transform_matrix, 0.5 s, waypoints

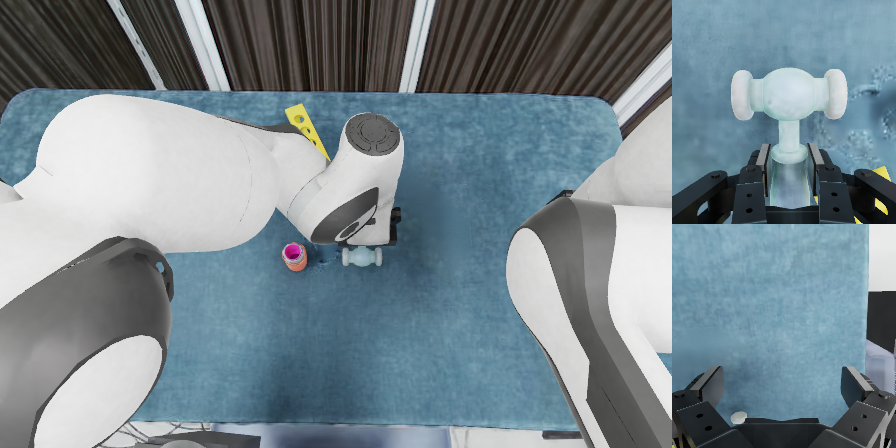R 324 -255 300, -1 -2 -100, -100 0 1, 85. L 460 -18 57, 1 1 -100, -10 99 1, 26. Camera 137 -12 849, 39 5 -92, 9 -100 -2
right matrix: 0.001 -1.000 -0.013 0.324 -1.000 -0.001 -0.023 -0.255 0.023 0.013 -1.000 0.300; gripper: 0.085
left matrix: -0.995 -0.101 0.012 0.460 -0.100 0.995 0.007 -0.018 -0.013 0.005 -1.000 0.057; gripper: 0.026

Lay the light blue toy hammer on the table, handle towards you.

left matrix: -0.990 -0.142 -0.004 0.448 -0.142 0.990 0.000 -0.018 0.003 0.001 -1.000 0.146; gripper: 0.000
